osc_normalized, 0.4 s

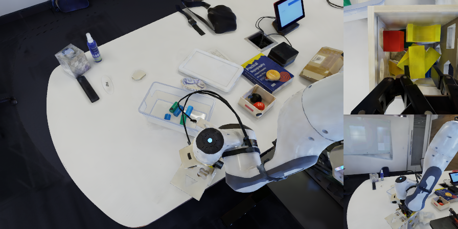R 319 417 123, 13 -19 -97, -90 -44 -4, 42. Camera 122 690 968, 45 -28 -85, -55 -84 -1

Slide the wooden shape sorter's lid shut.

[-0.084, 0.188, 0.302, 0.047, 0.032, 0.002, 0.06]
